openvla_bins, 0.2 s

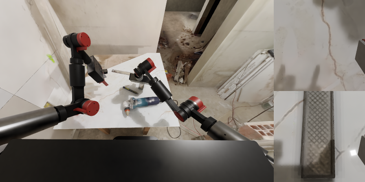R 38 -74 759, 12 6 99, 97 19 -13, 70. L -220 -75 653, 24 48 84, 34 78 -53, 70. Base. Head 0 56. Camera 643, 1 -57 -82

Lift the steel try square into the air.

127 129 128 128 128 128 255 128 128 128 128 128 128 255 128 128 128 128 128
